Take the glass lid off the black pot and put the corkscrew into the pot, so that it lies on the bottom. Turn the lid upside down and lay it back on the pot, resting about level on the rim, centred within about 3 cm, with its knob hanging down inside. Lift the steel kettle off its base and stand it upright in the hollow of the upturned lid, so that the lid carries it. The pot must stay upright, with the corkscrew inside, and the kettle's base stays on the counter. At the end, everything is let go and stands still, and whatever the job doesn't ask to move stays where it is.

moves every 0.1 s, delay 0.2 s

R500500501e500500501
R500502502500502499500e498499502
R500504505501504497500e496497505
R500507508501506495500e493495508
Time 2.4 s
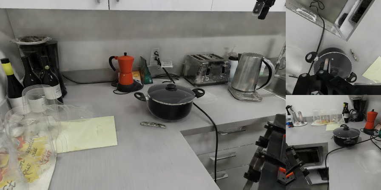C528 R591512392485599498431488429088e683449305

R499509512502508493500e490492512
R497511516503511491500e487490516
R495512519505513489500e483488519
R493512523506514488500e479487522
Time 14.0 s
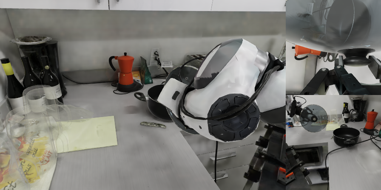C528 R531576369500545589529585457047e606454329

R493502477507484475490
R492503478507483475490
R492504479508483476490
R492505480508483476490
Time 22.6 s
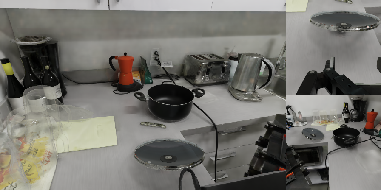C528 R534597302486557581598499518073e591469313

hold
hold
hold
hold
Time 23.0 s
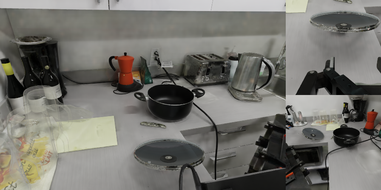C528 R534596303486558580598500518073e592468313

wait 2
R495497515498507503500
R491493531495514506500
R487490545492520508500
R485487552491522510500
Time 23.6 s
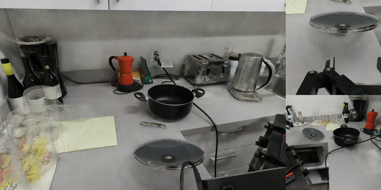C528 R534596304487558580599502515073e592468314

R486486554490523511500
R488485552491523511500
R490486549491523511500
R490486548491523511500
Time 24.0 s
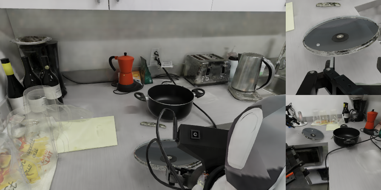C528 R529593320499565576599512491073e594464323

R490488547491523511500
R490489548491523510500
R490491548491523510500
R489493548491523510500
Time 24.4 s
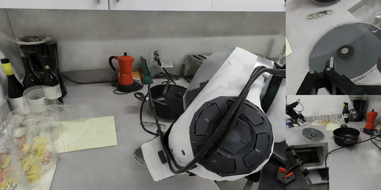C528 R526589335510573568591521465073e598460331

R487496548491523510500
R485499547491523510500
R484502547491523510496
R483505547491523510495
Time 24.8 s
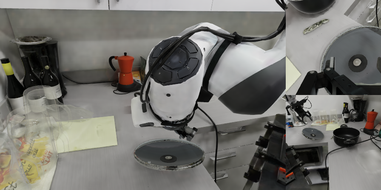C528 R523587351517580557577526442073e602458338

R483509547491523510494
R483512547491523510500
R482517546491523509500
R481521546490524509500
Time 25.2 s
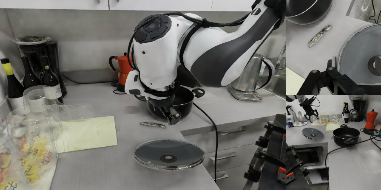C528 R519586367519587545557527422067e603458345

R480524546490524509494
R479525547490523509494
R478526547490523509494
R478526547490523508500
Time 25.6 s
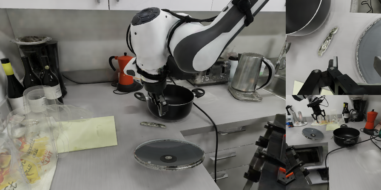C528 R516588382518593532532525409062e603460353

R478526547489523508495
R477526548489523509500
R482522533492516506500
R487519518495509502500
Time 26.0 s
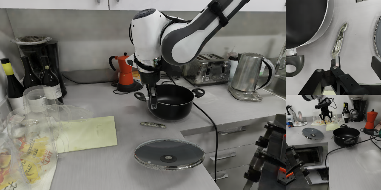C528 R512592397513597518506518402056e602465361

R490516503497503500500
R491513495
R493511494
R494510494
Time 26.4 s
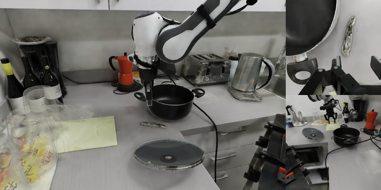C528 R510594405510599513495513401055e601469367

R496510496
R498508498
R500504500
hold
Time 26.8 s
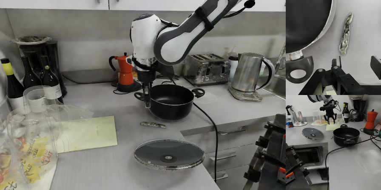C528 R508597404509599512495512401055e600471367

R503497501
R503497500
R503497500
R503498500
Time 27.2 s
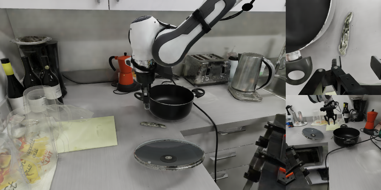C528 R507598404510599511495512401055e599472368

R502498500
R502498500
R502498501
R502498501
R502498501
R504513503502501500500
R506528504
R507542506503502500500
R506553507504503501500
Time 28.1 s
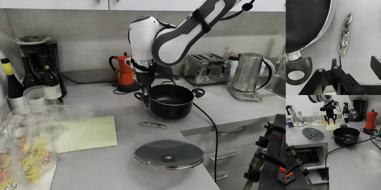C528 R508598404511599511495512401055e599473368

R502557508504503502500
R500555507504502503500
R497544506503502503500
R495536506503502503500
